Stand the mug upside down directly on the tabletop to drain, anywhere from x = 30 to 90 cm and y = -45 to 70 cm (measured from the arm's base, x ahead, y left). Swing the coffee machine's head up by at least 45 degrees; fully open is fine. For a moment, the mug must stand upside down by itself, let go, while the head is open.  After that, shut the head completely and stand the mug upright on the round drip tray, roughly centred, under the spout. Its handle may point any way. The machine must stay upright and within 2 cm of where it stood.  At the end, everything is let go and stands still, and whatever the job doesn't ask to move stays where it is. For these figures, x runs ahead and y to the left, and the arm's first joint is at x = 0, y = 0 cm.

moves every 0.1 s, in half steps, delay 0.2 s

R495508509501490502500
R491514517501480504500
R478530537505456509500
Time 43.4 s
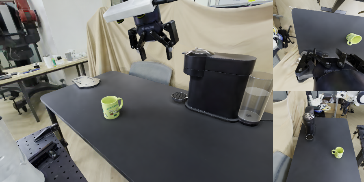C527 R516539365521597508419513557084e405443298

R471544551508438514500
R465556563511422517495
R464564571511412517495
R464566577511406517494
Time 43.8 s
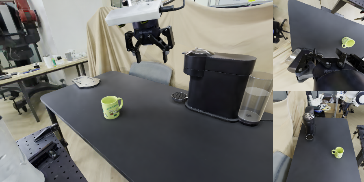C527 R511544371511598514406506535083e409443299

R468566582511402517500
R470564582509402518500
R470562582510400520500
R473562582509400521495
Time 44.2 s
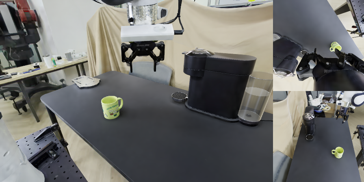C527 R503555383493597522401496487077e418443306

R473562582510400520495
R474564584510400520494
R474564584510400520500
R473566585509400521500
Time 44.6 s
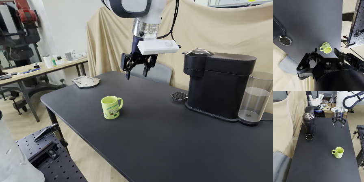C527 R495564394473595518420488441072e427445321

R471566586510400523500
R471566589510400523500
R471566589511400524500
R472566588511400524494
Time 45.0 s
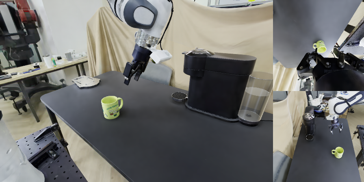C527 R489574405458591503460485409070e435453339

R474566584511400524494
R479564577510402523493
R483560572509404524500
R488554566507414522500
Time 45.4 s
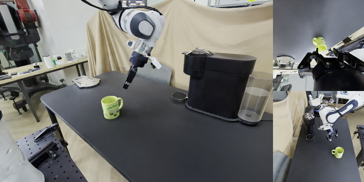C527 R481585418452586485510489401064e441464354

R491548560509422521500e555598556
R497538551506434518500e554586539
R499528544506444518500
R506518533506458513500
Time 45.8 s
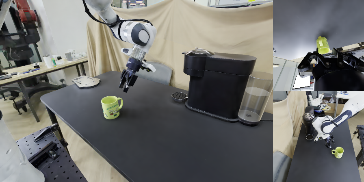C527 R476594427454583468550494414062e446476364

R508510527504468512500
R510502515505480509500e536536500
R511496507503488508500
R513492500502494506500
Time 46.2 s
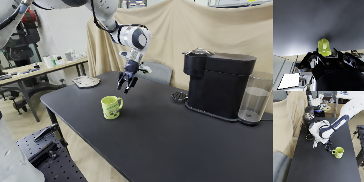C527 R475597431457582461565498424062e450483367

R512490499499494506500
R509490498499494506500
R504492499501494504500
R504496499
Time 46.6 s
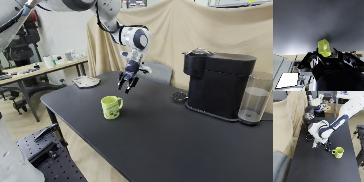C527 R476597431457581461566499425062e452485367

R503498498
hold
hold
hold
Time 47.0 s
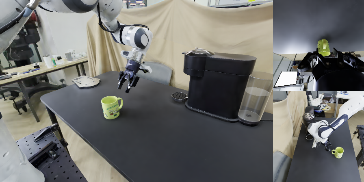C527 R476596431456581461567500426062e453486367

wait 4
R493520491492500506500
R487540480487500513500
R481566472480500520500
R476586470479502525500e552612515
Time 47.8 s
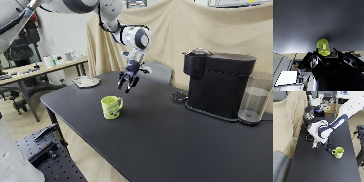C527 R475597430454579458567500426062e454489367

R477582475482502522500e555602505
R480572480488504517500
R483550485492508509500
R481532489494508502500
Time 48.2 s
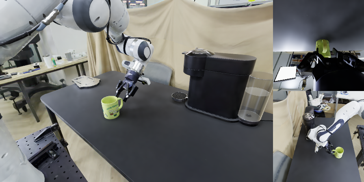C527 R471610424447569450569502428062e459498369

R483514495495506497460e524508481
R487504500496504495460e525504477
R490500503496506495460
R492502499496508495460
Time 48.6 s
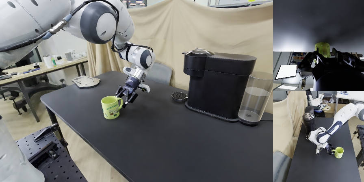C527 R469613422445567449569502428050e463503367

R492504496496508495460
R489506496495506497468e521504481
R492492496496506495477e523496477
R496478498499506496483
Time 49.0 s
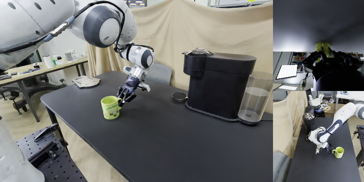C527 R469613422445567450568501427017e466504365

R512460493505512493483
R527444489510518487483
R550436473519532475490e523380403
R565430459523542464490e515348376
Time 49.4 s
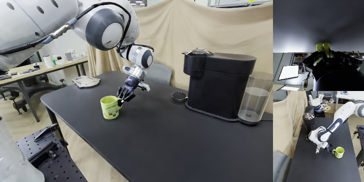C527 R470612423444569454564500423017e469500360

R579426438525554455490
R585428418524560446490
R581432406519564440490
R570436404515568435490
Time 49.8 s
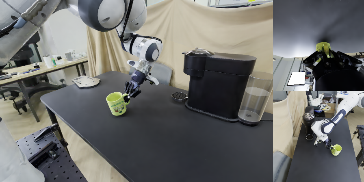C527 R484605421450584478543502410017e471485346

R561440406508570433490
R559442410506572429490
R560446415499574427490
R564448419495574425490
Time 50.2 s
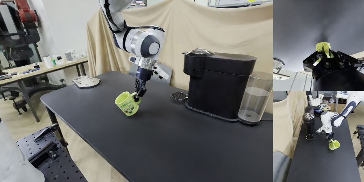C527 R497600411475597498510501401017e462466333

R567452430487572426490
R562454446487568431490
R549456469492552448490
R552460479489552447490
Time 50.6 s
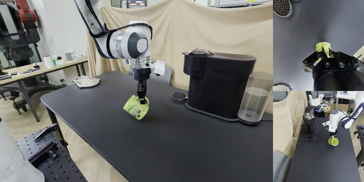C527 R506597399509599493474495403017e449456332

R564464481484558444490
R572470479477562442490
R577474485473564443490
R578484499470558449490
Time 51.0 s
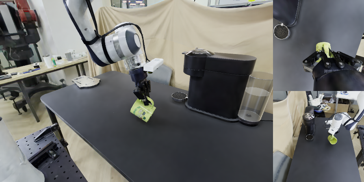C527 R511596394530593478449496414017e445456337

R576498506471552457490
R570506511476540466490
R564512513481532472490
R553508512487522480490
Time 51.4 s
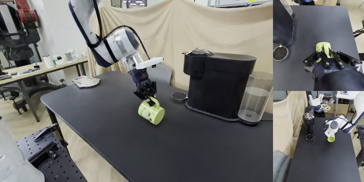C527 R517596392539581456427497431017e446461346

R544502511492514483490
R536496510496508488490
R500500500500500500490
hold
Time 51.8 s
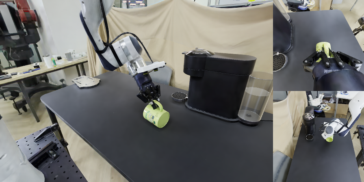C527 R519600392539577449423497437017e449467352

hold
hold
R500498500500500500517
R500498500500500500517
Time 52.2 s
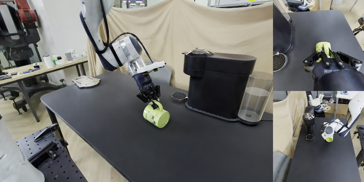C527 R519600393539577449423497437017e449467352

R500498500500500500517
R503496500500500500511
R506498501499502496500
R507500499497506490500
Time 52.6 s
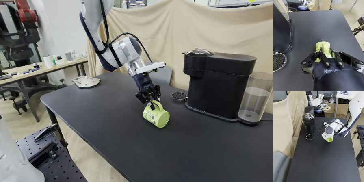C527 R519601392539577449423497437034e449467352

R507492499503506495500
R506486501509504498500
R504480505526504513500
R502474506541504526500
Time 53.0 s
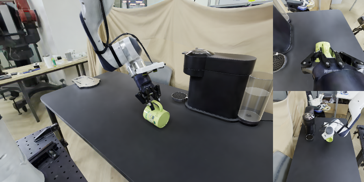C527 R519601392539577449422498438034e450466350

R497474502555502541500
R496474498563500547500
R493476498567498549500
R489480499568498548500
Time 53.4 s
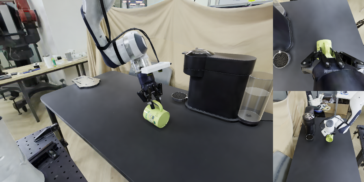C527 R519601395523592468420499439034e452463343

R485484504568498548500
R486488508567496546500
R490488510567496544500
R493492513567496544500
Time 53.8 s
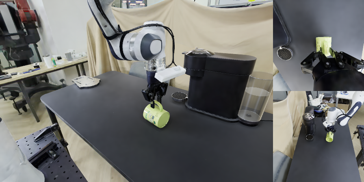C527 R517599395495600502420497440034e456460328

R497498515562498540500
R496502518555498538500
R499502521542496528500
R503498526532496521500
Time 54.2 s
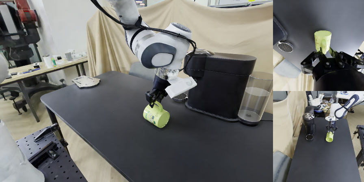C527 R516598394475592531420499440034e463462316

R503500526521496514500
R501502524513496507500
R500504520509496505494
R502506516508498504494
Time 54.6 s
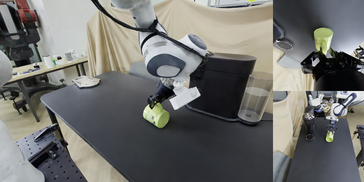C527 R516599395468586541420499440034e468466310

R504508512507498502492
R509510511507498502500
R510510510
R512512509
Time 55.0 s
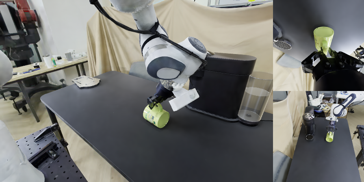C527 R515600396467585542421499439025e469467310

R512510509504498499474
R511510507503498500474
R509510505503498500477
R507510505503498500483
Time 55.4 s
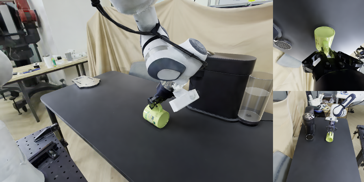C527 R515601396467584542421499439017e470468310

R507510505503498500483
R507510505503498500483
R507510505
R507510505
R507510505
R507510505
R507496505
R505480503
R504464505495500494490
R502450503489502489490
R500444503473504478490
R496444498458508469490
R492456493442510459490
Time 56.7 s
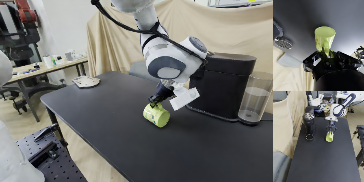C527 R516598397469586540421500439017e467465313

R491462489436512451490
R494470487434514448490
R498474484435516447490
R505482483436516448490
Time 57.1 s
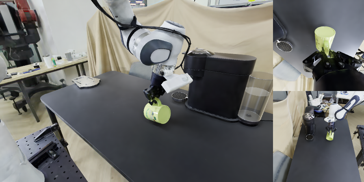C527 R514597398487598512419497441017e458460324

R510490480435518450490
R514498476434518452490
R524504481434518452490
R533516487434516452490
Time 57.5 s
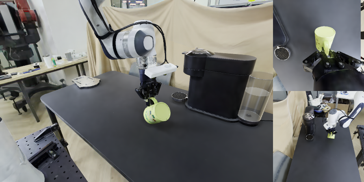C527 R511598395510597478416497446017e451459337

R537526489433516454490
R540534489435516457490
R541538491438514457490
R541538493446512464490
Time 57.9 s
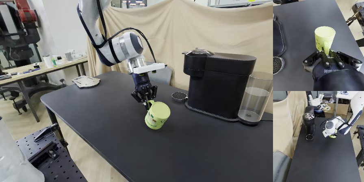C527 R511603390526581447413496452017e450467350

R540534496454510467490
R537524502466508473490
R534514504477506477490
R529502505486504483490
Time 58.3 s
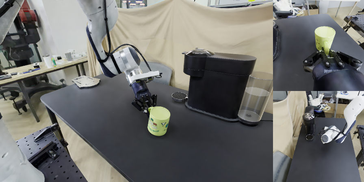C527 R513611388532562428410495456017e452480363

R523496507492504486490
R521498507496504488490
R517500505497502490490
R514504504497502490490
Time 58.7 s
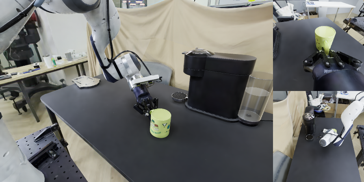C527 R515614388533557425410497457017e453486367

R512506506498502491490
R511504504498502491538
R511502504497500492538
R511502504497500492537
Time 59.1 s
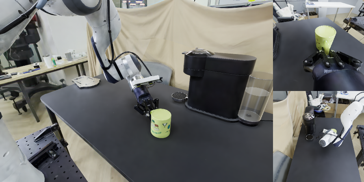C527 R515614388534556425409497458017e453488368

R511498504498500491530
R505480522498500491521
R497460538499500493512
R492428570499496493500
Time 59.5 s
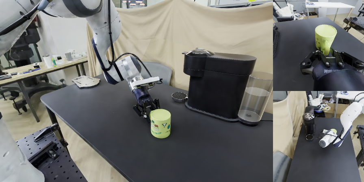C527 R516616388534556424410497457050e453489368

R485402594498492494500
R501378608498478497485
R519364612497466500485
R543360609498456501475
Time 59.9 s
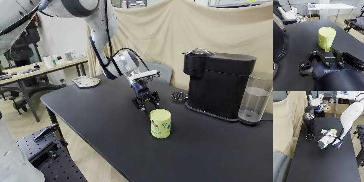C527 R515606400539555426412501453052e450487370

R558362602496452501485
R572368598496448501479
R579378601497444502485
R590392602498438501484
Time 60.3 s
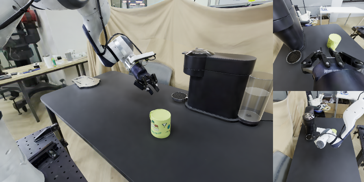C527 R523586417556553437425501434025e445482369

R598400601498434501492
R604412594498436504488
R607422584498438504495
R597434571498446504493e515480473
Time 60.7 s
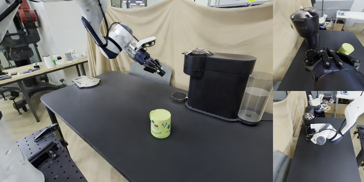C527 R537571434574553458449501414008e445478366

R587442562498450501500e514486479
R564454549498462501500
R545464541498468501500
R524474527498480501500
